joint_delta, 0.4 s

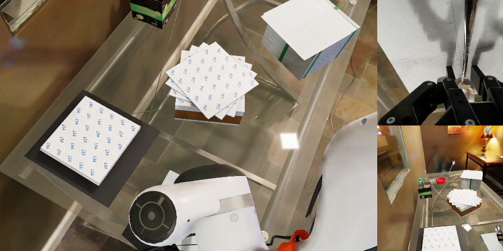R joints -60 34 81 -160 -90 130 141, 316 147 37, 23 -21 -95, 65 76 -1, 28. Camera 151 201 801, 45 -6 -89, -3 -100 6

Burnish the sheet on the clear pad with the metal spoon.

R503494497501498514501501
